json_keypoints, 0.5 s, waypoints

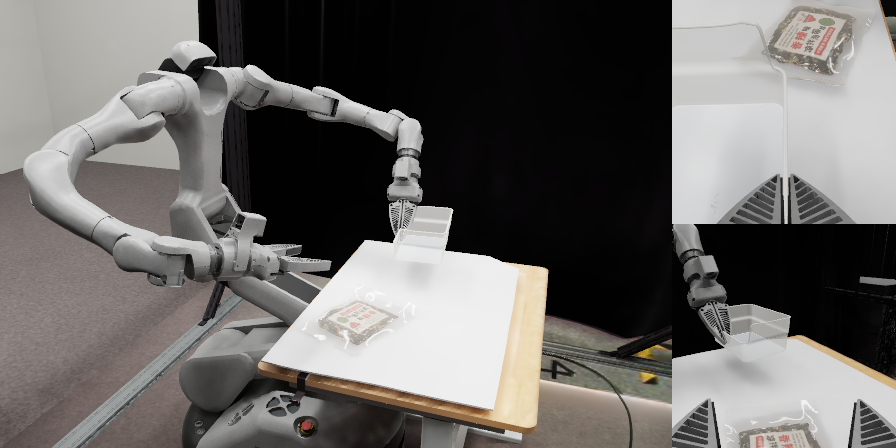R 433 -279 213, 51 82 -24, 85 -53 -1, 99. L 529 168 113, 8 -63 -77, -100 -8 -4, 3. Camera 896 -1407 737, -32 88 -34, 94 34 0
{"right": {"points": [371.5, -377.5, 242.6, 382.7, -247.2, 213.9, 483.6, -310.4, 213.0]}, "left": {"points": [519.1, 243.9, 205.7, 517.5, 167.0, 112.9, 540.8, 168.8, 113.9]}}

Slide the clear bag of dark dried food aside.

{"right": {"points": [371.4, -377.5, 242.4, 382.3, -247.0, 213.7, 483.7, -310.6, 212.8]}, "left": {"points": [507.4, 242.6, 182.6, 507.4, 166.3, 89.5, 527.3, 167.7, 90.4]}}
